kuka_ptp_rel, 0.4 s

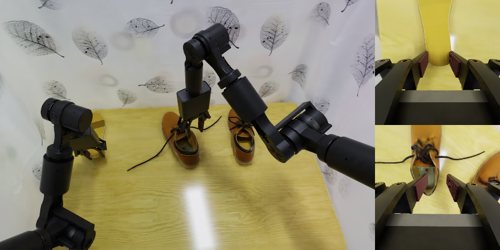R joints -26 101 89 -64 11 120 13, 459 -19 126, 0 -3 -100, 44 -90 2, 43. L joints 49 107 -97 -104 10 129 -32, 428 351 33, 14 2 -99, 19 -98 1, 41. Camera -5 27 892, 54 -2 -84, -5 -100 0

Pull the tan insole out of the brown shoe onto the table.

R: PTP_REL {A1 0.42, A2 -0.56, A3 -1.25, A4 0.61, A5 1.30, A6 -0.06, A7 0.32}
R: GRIP(44.1)
L: PTP_REL {A1 2.55, A2 -1.45, A3 2.12, A4 0.28, A5 -2.99, A6 -2.10, A7 -2.94}
L: GRIP(35.5)
